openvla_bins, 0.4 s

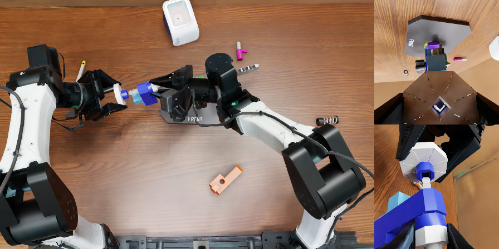R -79 -95 793, -95 -12 29, -7 -82 -56, 27. L -170 -71 789, 70 -5 72, -27 -94 21, 57. Camera 896, 0 -31 -95

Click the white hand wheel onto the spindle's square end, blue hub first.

128 128 128 128 128 128 0 130 128 127 130 130 129 42
